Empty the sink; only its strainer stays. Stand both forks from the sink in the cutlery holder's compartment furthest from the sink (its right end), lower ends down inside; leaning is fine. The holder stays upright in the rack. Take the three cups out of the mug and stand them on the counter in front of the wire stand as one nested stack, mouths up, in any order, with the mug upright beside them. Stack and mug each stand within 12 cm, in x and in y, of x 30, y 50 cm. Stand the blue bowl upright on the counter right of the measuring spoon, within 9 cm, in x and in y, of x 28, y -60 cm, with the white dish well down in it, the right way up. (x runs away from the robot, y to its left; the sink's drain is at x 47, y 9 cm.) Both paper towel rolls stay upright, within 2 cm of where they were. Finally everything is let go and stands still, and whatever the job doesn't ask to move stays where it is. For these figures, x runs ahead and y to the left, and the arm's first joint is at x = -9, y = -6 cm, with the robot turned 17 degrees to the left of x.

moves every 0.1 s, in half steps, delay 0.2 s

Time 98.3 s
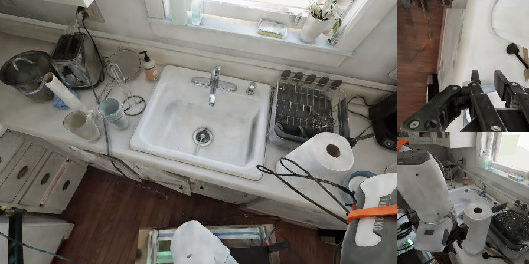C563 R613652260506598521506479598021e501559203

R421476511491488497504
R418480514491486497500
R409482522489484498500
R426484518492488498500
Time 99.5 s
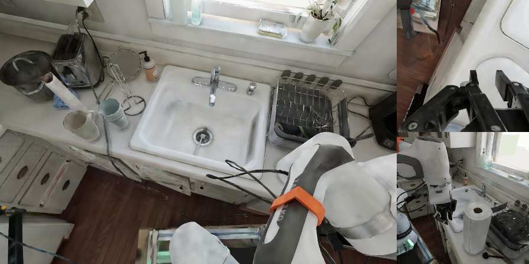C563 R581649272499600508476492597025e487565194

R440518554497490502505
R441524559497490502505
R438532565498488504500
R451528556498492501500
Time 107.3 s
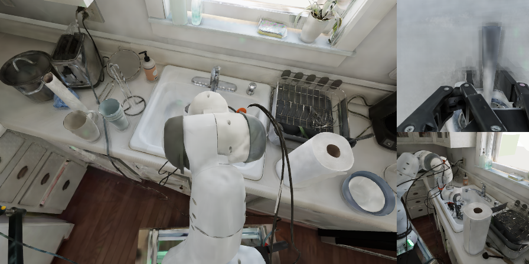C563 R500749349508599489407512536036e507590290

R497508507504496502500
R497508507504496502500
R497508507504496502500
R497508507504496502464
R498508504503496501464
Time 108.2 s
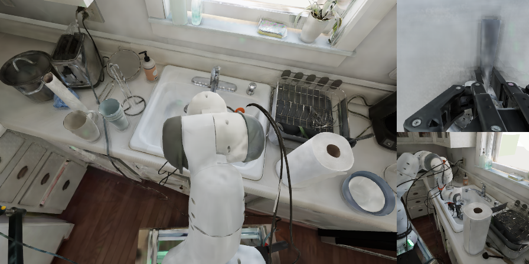C563 R499749351508599492407510534015e506590290

R507508493498500501485
R507508493
R504508492
R504508492
R504508492
R504488492
R504470492
R509442492501504502490
R512414489504506502490
R525384483515518504490
R537360473524528508490
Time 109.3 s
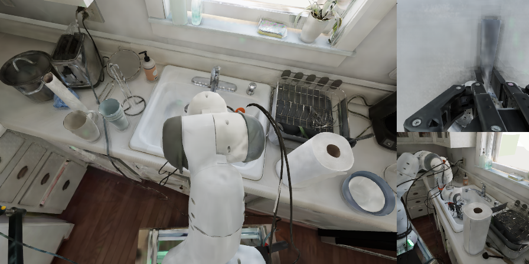C563 R500748352508599493407510534015e507589289

R549350462531538511490
R556350454533544514490
R559352449534548516490
R559354449534548518490
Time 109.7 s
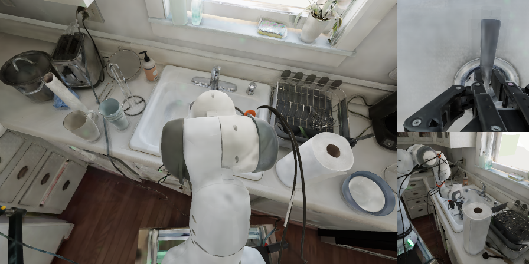C563 R505734354505600504410503544015e509580281

R559352451533548521490
R559348456532546522490
R568344462530544521490
R578342465529542519490
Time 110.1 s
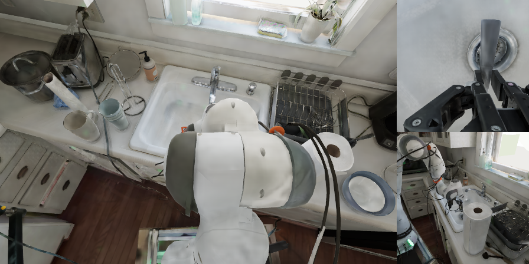C563 R514717353498598521424485563015e513568266

R583340469527540518490
R584340471525540519490
R580340473521538524490
R577342475520538527490
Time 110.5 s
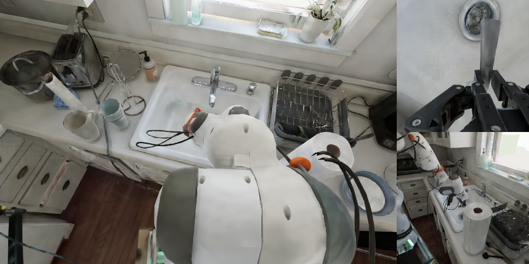C563 R527696353495593538444466575015e513561249

R577344478520538530490
R577346482521536532490
R579350489522538536490
R578352491521540539490
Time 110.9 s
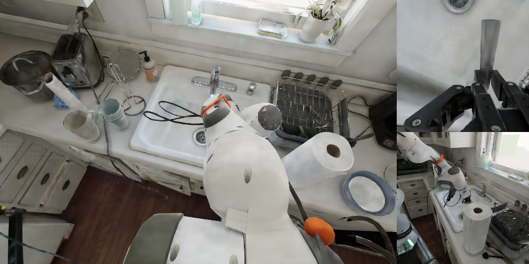C563 R541675352493587549464453580015e507557234

R579358493519540543490
R578362494520538544490
R578368494518538546490
R578372494518536548490
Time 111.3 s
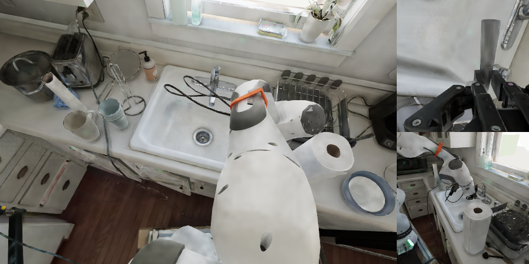C563 R557656351491580559488440579015e505556225

R577378492519536550490
R576384495517534551490
R545414496514524539490
R516444502508512526490
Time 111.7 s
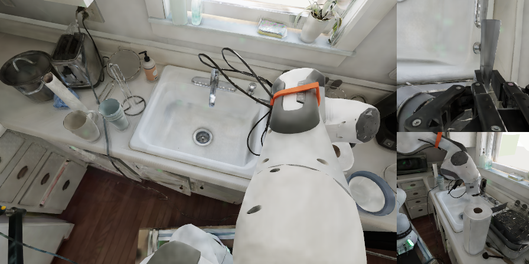C563 R572639350487572568516434573015e505556222

R490470507504504517490
R478484510502502513490
R478486507501500512490
R478484507502500511490
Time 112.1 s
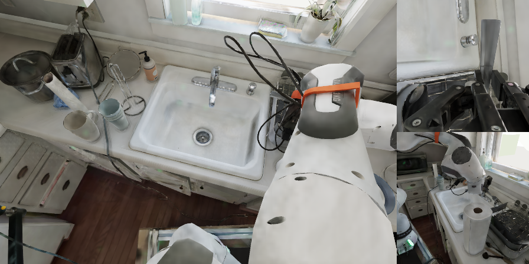C563 R579633349486568572527433569015e506556222

R483484507503500508490
R489486502
R496492498
R499496496
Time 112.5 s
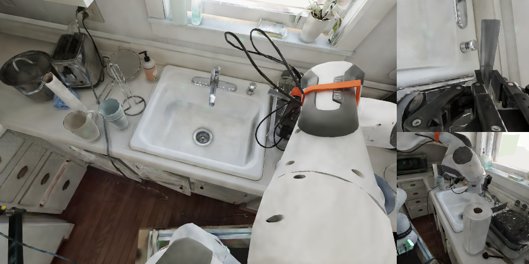C563 R576631351483567572530434569015e506556222

R501498494
R499498496
R498498497
R496498498
